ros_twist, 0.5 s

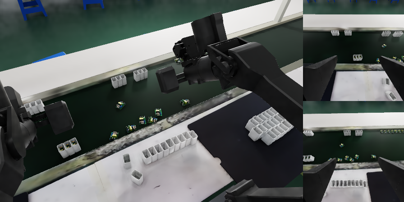R 347 -207 332, 76 -3 -65, -3 -100 1, 86. L 356 200 332, 77 1 -64, 0 -100 -1, 86. Camera -14 82 689, 61 -33 -72, -48 -88 0

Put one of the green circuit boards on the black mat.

right_twist: {linear: {x: 0.071, y: -0.042, z: -0.061}, angular: {x: -0.04, y: 0.16, z: -0.03}}
right_gripper: {position: 0.086}
left_twist: {linear: {x: 0.000, y: 0.000, z: 0.000}, angular: {x: 0.00, y: 0.00, z: 0.00}}
left_gripper: {position: 0.086}
